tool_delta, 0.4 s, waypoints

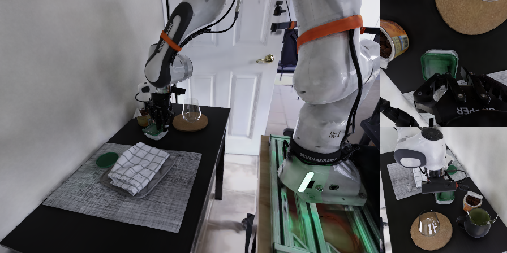R -149 468 731, -9 99 -12, 84 1 -54, 29. Camera 521, -3 54 84, 100 5 0

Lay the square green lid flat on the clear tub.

R495513440499501500540
